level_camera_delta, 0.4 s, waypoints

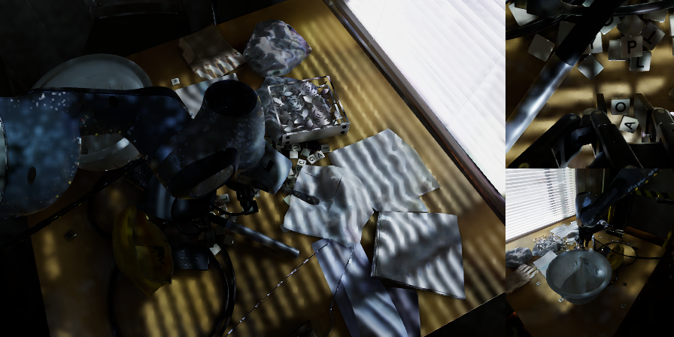R -40 750 314, 0 100 -1, -27 1 96, 34. Camera 768, -3 89 46, 100 3 0

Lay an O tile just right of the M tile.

R501506504501496500499
